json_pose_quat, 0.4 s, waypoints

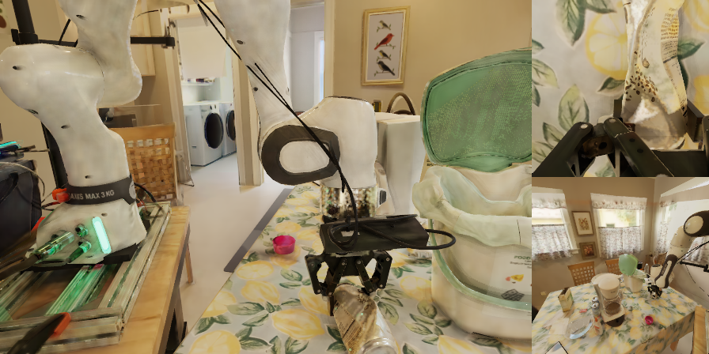R 442 -218 26, 0 -8 -100, -100 8 0, 56. Camera 260 -633 383, 12 96 -27, 99 -14 -4
{"arm": {"position": [0.442, -0.218, 0.026], "rotation": [0.029, 0.679, -0.733, 0.029], "gripper": 0.056}}

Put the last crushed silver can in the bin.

{"arm": {"position": [0.468, -0.226, 0.132], "rotation": [0.002, 0.549, -0.836, 0.015], "gripper": 0.055}}
